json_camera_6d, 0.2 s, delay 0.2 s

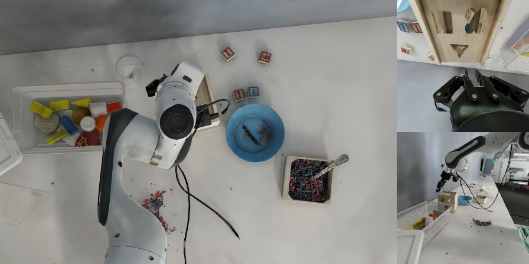R -74 -151 1149, -9 -39 92, -97 26 1, 27. Camera 1301, 0 -7 -100
{"arm": {"position": [-0.074, -0.151, 1.149], "rotation": [0.241, 0.883, 0.402, -0.966, 0.257, 0.014], "gripper": 0.027}}

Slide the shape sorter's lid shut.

{"arm": {"position": [-0.061, -0.134, 1.085], "rotation": [0.221, 0.892, 0.394, -0.969, 0.247, -0.015], "gripper": 0.087}}
